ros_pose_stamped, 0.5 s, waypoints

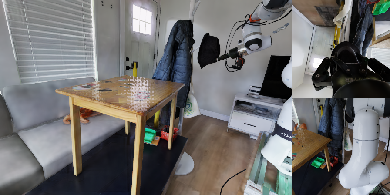R 501 -535 697, 91 -2 -42, -3 99 -11, 76. Camera 89 717 733, 64 -70 -30, -73 -69 5
pose: {position: {x: 0.5005, y: -0.5346, z: 0.6971}, orientation: {x: -0.040, y: 0.841, z: -0.039, w: 0.539}}
gripper: {position: 0.0756}

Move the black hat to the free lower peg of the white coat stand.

pose: {position: {x: 0.5692, y: -0.5515, z: 0.6584}, orientation: {x: -0.127, y: 0.844, z: 0.006, w: 0.521}}
gripper: {position: 0.0356}
